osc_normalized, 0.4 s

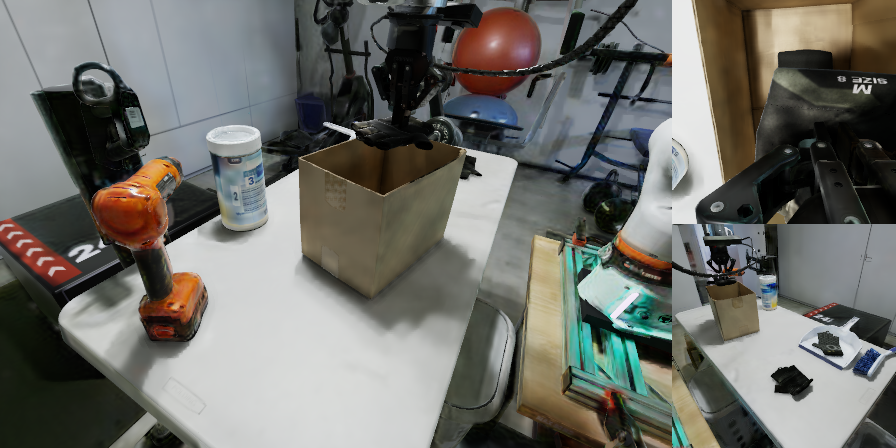R 481 185 272, 0 -3 -100, -96 28 -1, 13. Camera 298 749 439, 39 -73 -56, -87 -49 3

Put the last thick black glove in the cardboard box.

[0.003, 0.005, -0.342, 0.001, 0.005, 0.010, 0.99]
